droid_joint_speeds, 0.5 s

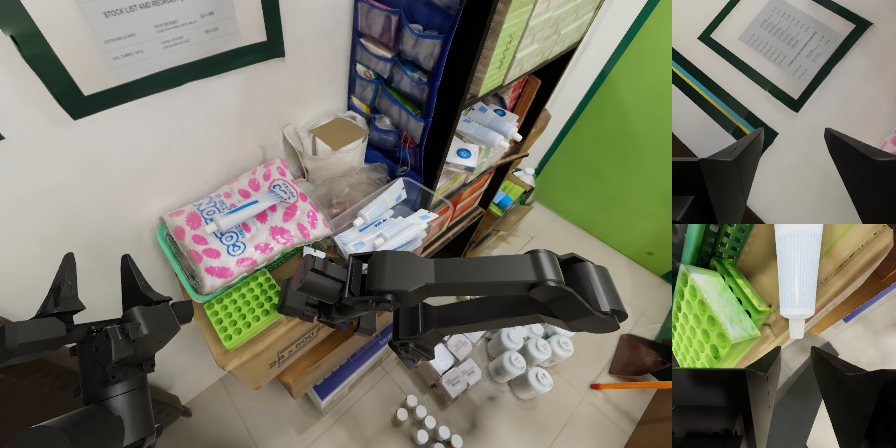R joints 43 43 24 -41 5 87, 154 -107 55, 42 27 -87, -60 -63 -49, 27. L joints -35 38 21 39 -15 63, 256 104 340, 88 -31 36, 10 -62 -78, 56. Camera -65 10 663, 48 -38 -79, -63 -78 0

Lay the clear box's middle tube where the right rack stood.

[0.12, -0.05, 0.06, -0.12, 0.06, 0.11, 0.68, 0.00, 0.00, 0.00, 0.00, 0.00, 0.00, 0.35]
